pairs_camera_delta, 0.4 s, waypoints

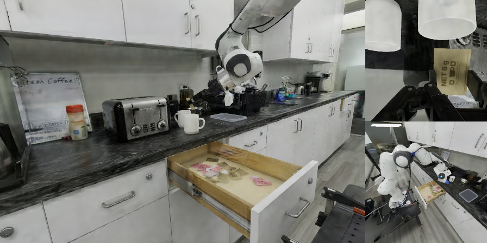R 44 -97 865, -78 44 44, -38 21 -90, 44. Camera 248, -5 -98 -21

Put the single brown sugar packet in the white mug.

position x=-1 y=+1 z=+4 rotation rx=+0.4 ry=+0.1 rz=+0.3 grip=-11
